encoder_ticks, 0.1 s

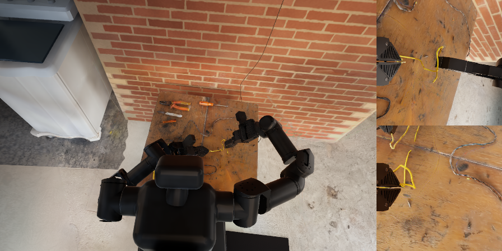R joints -51 -60 55 -85 -122 70 -26, 423 -248 67, 3 40 -92, 17 -91 -39, 2. L joints -18 22 -45 -117 9 55 -28, 379 -125 72, 27 -74 -61, -94 -35 0, 2. Camera -161 -43 1319, 49 2 -87, 4 -100 0
1464,1366,2673,1075,665,2850,1747,2,1842,2296,1541,720,2153,2669,1729,2

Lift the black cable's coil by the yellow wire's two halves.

1457,1393,2688,1141,630,2853,1731,0,1835,2258,1511,771,2137,2646,1747,0
